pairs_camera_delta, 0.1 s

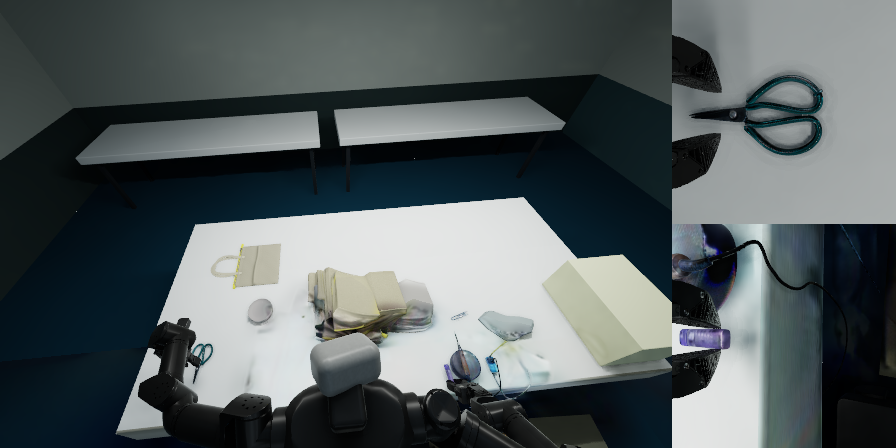R 510 690 1137, -3 26 96, -99 10 -6, 20. L -657 645 1184, 2 71 70, 100 -3 0, 42. Camera 1349, -3 -68 -73

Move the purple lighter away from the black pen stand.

R: position x=+0 y=-9 z=-10 rotation rx=+0.0 ry=+0.0 rz=+0.1 grip=-13 | L: position x=+0 y=+0 z=+0 grip=+1
